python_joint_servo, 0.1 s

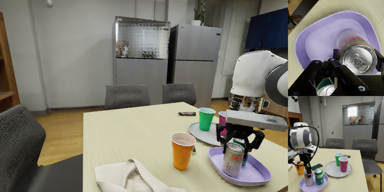R joints -53 15 37 -158 -44 166 70, 361 -31 85, -1 0 -100, 71 71 -1, 59. Camera 94 444 403, 88 -39 -26, -40 -92 3
arm.servo_j([-0.921, 0.259, 0.652, -2.758, -0.765, 2.894, 1.221])
arm.gripper.move(0.059)

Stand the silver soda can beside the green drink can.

arm.servo_j([-0.914, 0.263, 0.645, -2.752, -0.774, 2.898, 1.228])
arm.gripper.move(0.030)
